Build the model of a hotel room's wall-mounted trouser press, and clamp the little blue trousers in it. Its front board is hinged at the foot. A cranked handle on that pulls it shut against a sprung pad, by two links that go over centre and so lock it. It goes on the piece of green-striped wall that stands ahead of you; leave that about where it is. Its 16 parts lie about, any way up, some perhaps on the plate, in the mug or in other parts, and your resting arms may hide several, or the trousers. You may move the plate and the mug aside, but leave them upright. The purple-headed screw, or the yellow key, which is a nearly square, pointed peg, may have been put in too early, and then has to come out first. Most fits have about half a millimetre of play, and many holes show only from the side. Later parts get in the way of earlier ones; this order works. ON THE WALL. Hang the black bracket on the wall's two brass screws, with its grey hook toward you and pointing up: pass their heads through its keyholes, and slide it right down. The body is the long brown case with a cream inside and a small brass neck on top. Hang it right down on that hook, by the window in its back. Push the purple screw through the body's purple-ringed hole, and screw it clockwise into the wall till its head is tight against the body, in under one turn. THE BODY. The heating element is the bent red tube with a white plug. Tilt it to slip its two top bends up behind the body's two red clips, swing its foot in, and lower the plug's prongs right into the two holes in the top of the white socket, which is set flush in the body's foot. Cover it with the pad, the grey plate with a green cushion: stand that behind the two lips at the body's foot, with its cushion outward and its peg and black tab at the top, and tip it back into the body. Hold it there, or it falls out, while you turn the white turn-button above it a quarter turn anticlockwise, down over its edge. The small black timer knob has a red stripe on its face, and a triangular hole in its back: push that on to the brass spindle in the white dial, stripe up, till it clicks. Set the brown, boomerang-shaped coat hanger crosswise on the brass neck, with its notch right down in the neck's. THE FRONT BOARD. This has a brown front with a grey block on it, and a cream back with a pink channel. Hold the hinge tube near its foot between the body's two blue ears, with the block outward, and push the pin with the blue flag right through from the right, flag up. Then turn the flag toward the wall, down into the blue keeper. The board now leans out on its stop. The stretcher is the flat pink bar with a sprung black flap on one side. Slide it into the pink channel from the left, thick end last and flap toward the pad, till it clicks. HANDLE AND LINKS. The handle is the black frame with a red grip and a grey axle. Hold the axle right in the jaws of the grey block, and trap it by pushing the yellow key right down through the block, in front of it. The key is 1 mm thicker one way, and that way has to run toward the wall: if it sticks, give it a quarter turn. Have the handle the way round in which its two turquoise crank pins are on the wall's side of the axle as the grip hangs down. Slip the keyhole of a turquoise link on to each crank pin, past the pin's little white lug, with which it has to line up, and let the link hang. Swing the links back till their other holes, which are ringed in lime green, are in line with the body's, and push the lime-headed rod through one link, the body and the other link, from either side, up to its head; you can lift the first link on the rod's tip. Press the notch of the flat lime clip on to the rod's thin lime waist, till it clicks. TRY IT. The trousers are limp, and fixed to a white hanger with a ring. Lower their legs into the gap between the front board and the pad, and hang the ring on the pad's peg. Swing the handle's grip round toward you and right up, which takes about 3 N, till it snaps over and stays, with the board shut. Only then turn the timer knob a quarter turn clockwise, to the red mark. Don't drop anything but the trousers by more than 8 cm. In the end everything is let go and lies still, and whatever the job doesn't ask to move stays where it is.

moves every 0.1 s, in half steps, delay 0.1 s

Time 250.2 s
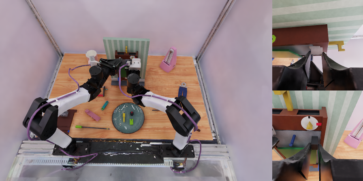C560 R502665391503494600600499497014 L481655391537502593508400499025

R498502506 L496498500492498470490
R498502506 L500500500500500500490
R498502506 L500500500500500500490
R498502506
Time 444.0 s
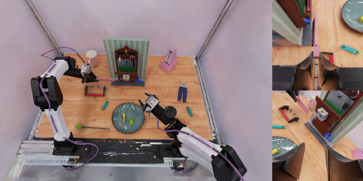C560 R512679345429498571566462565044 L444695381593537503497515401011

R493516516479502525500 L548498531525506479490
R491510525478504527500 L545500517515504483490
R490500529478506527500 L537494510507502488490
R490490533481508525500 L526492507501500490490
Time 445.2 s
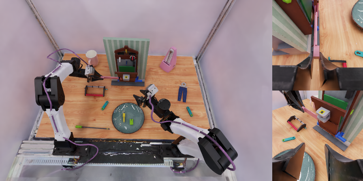C560 R506680352432500573573499568044 L451696386595529506497528404012

R505500518498508502500 L502496498
R507494514500506502500
R509494516502506502500 L500504500
R507494514502506502500 L500506500
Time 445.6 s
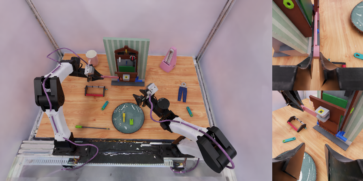C560 R506681353433501574574501567044 L451694386596528506498528404012

R507494512 L500506500
R505494510 L500504500
R505492510 L500504500
R502494508 L498504500
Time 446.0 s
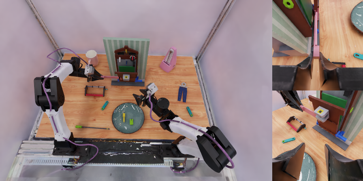C560 R506681354434501575575501566044 L451695386596528506498528404012

R502494506 L500504500
R502496502
hold
hold
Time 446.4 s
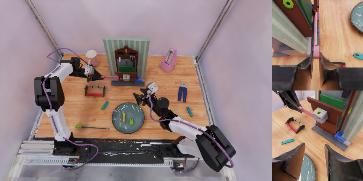C560 R506680355434500575575501566044 L451695386596528506498527404012

hold
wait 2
L504504502
L508506504
L510508505
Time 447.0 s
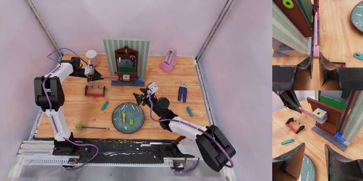C560 R506680355434500576575501566044 L452695386596528506498528404012

L512508505500502500490
L508506506
L502504506
L500504506
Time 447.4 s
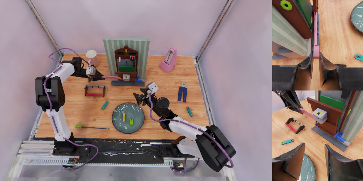C560 R506680355434500576575501566044 L454695386596528505497528404012

L498504506
L498504506
L498504506
L498504506
L498504506
L498504506
L498504506
L498506502
L498506500
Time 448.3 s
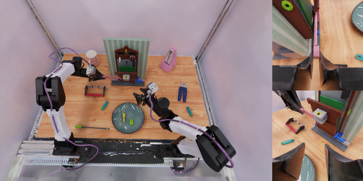C560 R506680355434499576575501566044 L454695387596528505497529404012

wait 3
L504500498
L508500500
L510500499
L512500499
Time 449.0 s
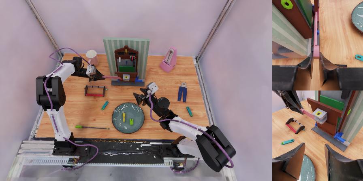C560 R506680355434499576575501566044 L454696387596528505497527404012

L516500497
L516500495500502498490
L518500495
L520498495
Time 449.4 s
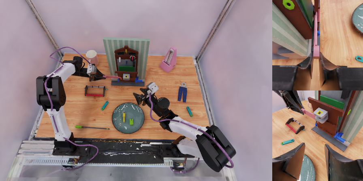C560 R506680355434499576575501566044 L454696387596527505498526403012

L520500493
L520500491
L519500489
L519500489502506500490
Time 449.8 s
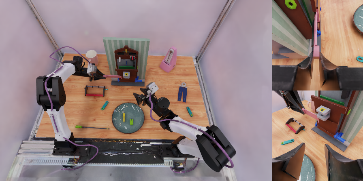C560 R506680355434499576575501566044 L454696388596527506499526403012

L519498487502506500490
L519498487504506500490
L517500489502506500490
L517498489
L511498487
L505498490502504500490
L499498490504502500490
L499498490
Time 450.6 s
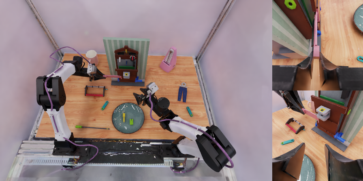C560 R506680355434499576575501566044 L454696388596527506498527404012

L493498490
L489498489
L487498489500500500490
L487498491
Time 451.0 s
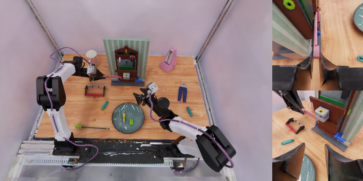C560 R506680355434499576576501566044 L454696388596527505498528404012

L488496495
L488496497
L488496497
L488496497
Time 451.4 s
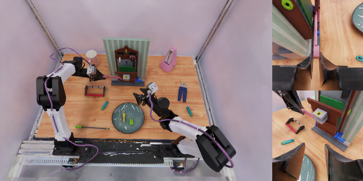C560 R506680355434499576576501566044 L454696387596527505497527404012

L488496497
L490496497
L492496498
L492496500
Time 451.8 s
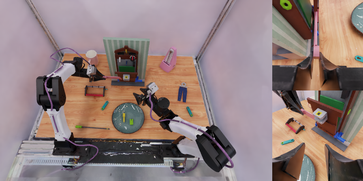C560 R506680355434499576576501566044 L454696386596527504497527404012

L492496500
L494496500
L496496502
L498496502
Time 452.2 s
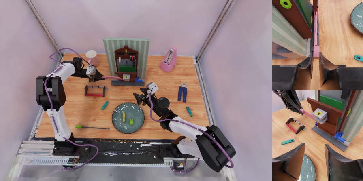C560 R506680355434499576576501566044 L454696386596527504497526404012

L500496502
L500496502
L500496502
L500496502
L500496502
L500496502
L500496502
L500496502
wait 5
L500496502500498502490
hold
hold
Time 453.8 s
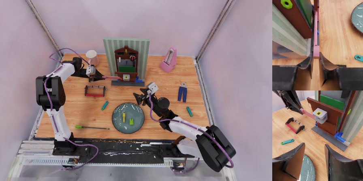C560 R506680355434500576576501566044 L454696386596527505497527404012

hold
L502506498
L500508498
L500508498
